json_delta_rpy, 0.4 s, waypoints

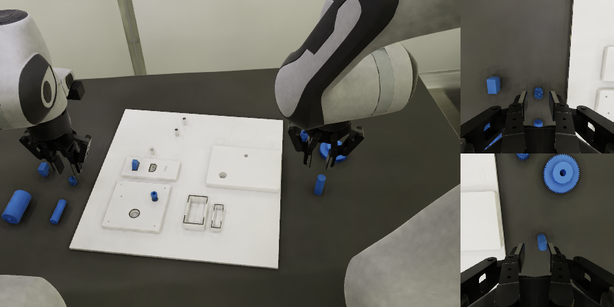R 356 -245 95, 0 0 -100, -29 -96 0, 30. L 454 244 52, 0 0 -100, -26 -97 0, 29. Camera -151 5 702, 67 -10 -74, -15 -99 0

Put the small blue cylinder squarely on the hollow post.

{"right": {"position": {"x": -8.6, "y": -8.5, "z": -17.0}, "rotation": {"roll": 0.1, "pitch": 0.1, "yaw": 1.1}}, "left": {"position": {"x": -2.4, "y": 0.1, "z": -0.2}, "rotation": {"roll": 0.0, "pitch": 0.1, "yaw": 0.0}}}
